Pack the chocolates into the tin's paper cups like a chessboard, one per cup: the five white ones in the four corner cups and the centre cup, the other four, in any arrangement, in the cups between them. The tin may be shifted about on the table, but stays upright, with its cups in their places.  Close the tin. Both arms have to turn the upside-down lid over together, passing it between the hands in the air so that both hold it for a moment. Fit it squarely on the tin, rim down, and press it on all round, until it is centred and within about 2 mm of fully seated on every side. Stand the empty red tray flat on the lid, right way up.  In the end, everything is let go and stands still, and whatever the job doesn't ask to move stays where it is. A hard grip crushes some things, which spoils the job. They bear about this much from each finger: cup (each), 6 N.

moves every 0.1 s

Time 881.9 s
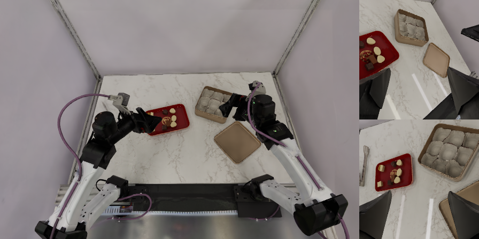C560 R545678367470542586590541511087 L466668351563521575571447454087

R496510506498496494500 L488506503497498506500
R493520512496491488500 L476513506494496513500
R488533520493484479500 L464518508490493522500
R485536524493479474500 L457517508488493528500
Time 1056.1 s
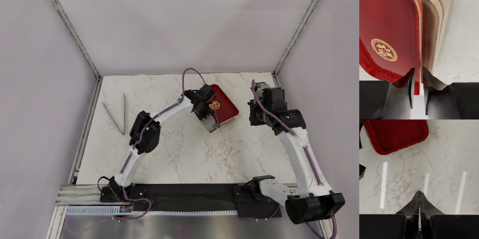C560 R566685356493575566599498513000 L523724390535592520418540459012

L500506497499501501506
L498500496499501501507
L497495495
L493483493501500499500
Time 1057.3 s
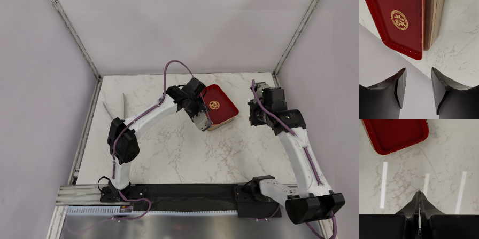C560 R566685356493575566599498513000 L513699381542587527422549461038

L487522493493501507500
L491522495494501506500
L492521495494501506500
L493521496494501506500
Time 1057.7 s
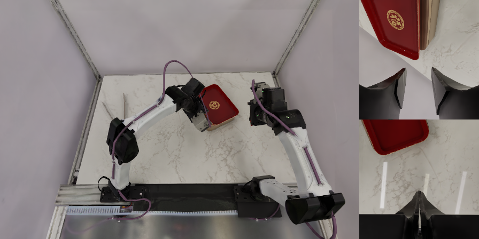C560 R566685356493575566599498513000 L512700380540588526421548461038

L493520496494501505500
L494519497495501505500
L496517498496502504500
L499515498497502503500
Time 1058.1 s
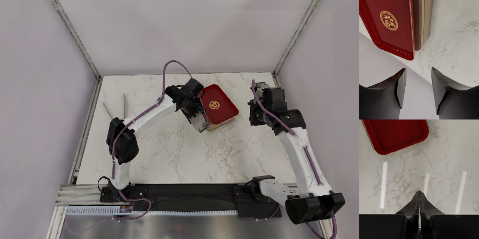C560 R566685356493575566599498513000 L510701380537590524420544460038

L501513499497502502500
L502509499
L502503500
L502498500
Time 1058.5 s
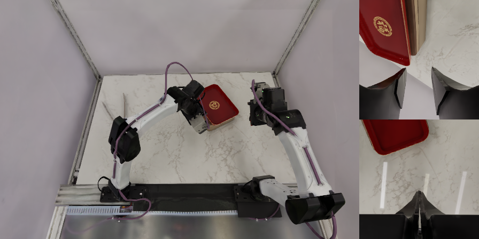C560 R566685356493575566599498513000 L510705379536591520418541460038

L501496501
L501496501
L501496501
L501496501
L501496501
L501496501
L501497501
L501497501
R500500500500500500540 L501496501
R500501500500500500540 L501497501
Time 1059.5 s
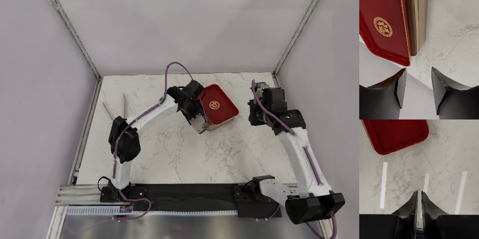C560 R566685356493575566599498513021 L510705379536591520418541460038

R500500500500500500537 L501497501
R500500500500500500506 L501497501
L501497501
L501497501
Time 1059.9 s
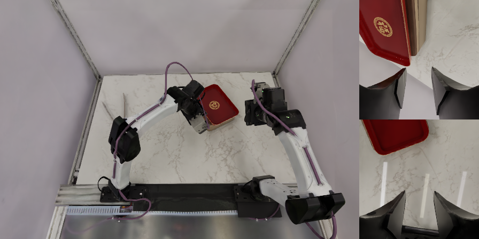C560 R566685356493575566599498513042 L510705379536591520418541460038

L501497501
L500497501
L500498501
hold
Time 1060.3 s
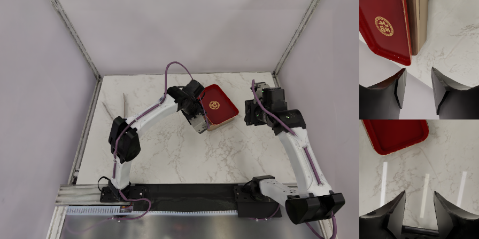C560 R566685356493575566599498513042 L510705379536591521419542460038

hold
hold
hold
hold
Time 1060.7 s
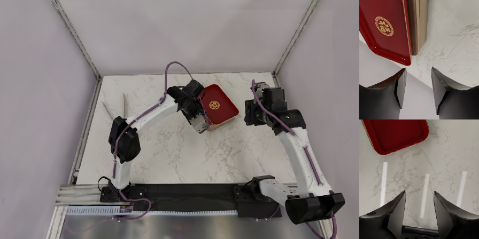C560 R566685356493575566599498513042 L510705379536591521419542460038

hold
hold
hold
hold
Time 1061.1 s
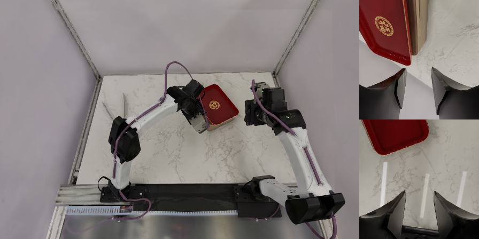C560 R566685356493575566599498513042 L510705380536591521419542460038

hold
hold
hold
hold
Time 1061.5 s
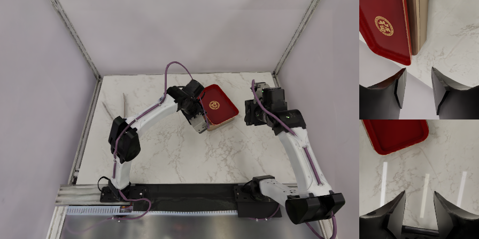C560 R566685356493575566599498513042 L510705380536591521419542460038

done
